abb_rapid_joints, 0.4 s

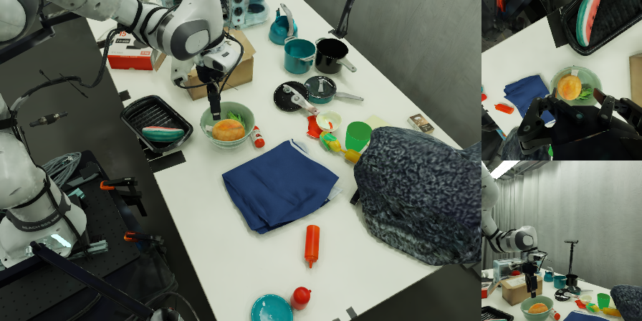R joints 8 8 7 -130 -13 135 43, 509 105 140, -1 -14 -99, 32 94 -14, 88. Camera 255 -604 929, 25 53 -81, 91 -42 0
MoveAbsJ [7.7,8.3,6.7,-129.9,-12.7,135.0,42.7], vmax, fine, tool0;
g_MoveTo 87.7;

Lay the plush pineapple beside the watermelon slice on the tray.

MoveAbsJ [6.9,12.8,6.0,-123.9,-13.5,131.6,39.0], vmax, fine, tool0;
g_MoveTo 88.0;
